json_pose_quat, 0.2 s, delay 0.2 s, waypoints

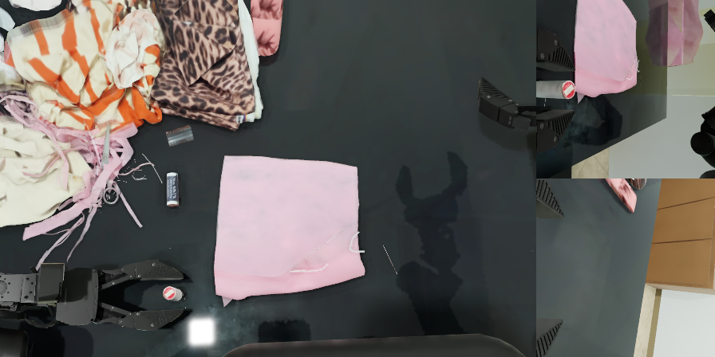R 485 -342 187, 80 21 -56, 27 -96 2, 108. L 188 181 41, 0 -93 -38, -100 -1 1, 48. Camera 146 34 815, 28 -1 -96, -5 -100 0
{"right": {"position": [0.485, -0.342, 0.187], "rotation": [0.057, -0.874, -0.124, -0.467], "gripper": 0.108}, "left": {"position": [0.188, 0.181, 0.041], "rotation": [0.395, 0.591, -0.584, 0.393], "gripper": 0.048}}

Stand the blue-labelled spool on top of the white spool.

{"left": {"position": [0.188, 0.187, 0.048], "rotation": [0.393, 0.590, -0.584, 0.395]}}
